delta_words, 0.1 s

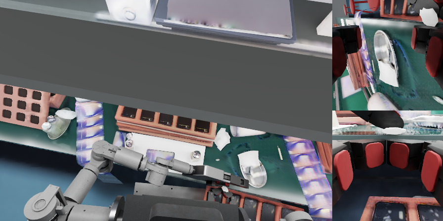R 330 1197 73, 19 9 98, 98 1 -19, 1. L 376 1103 85, 84 52 -16, -50 85 16, 106. Camera 1171, 1 91 41, 100 -2 0

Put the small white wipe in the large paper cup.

R up 2 near 1 tipaway 1 close 1 L tipaway 0 close 1
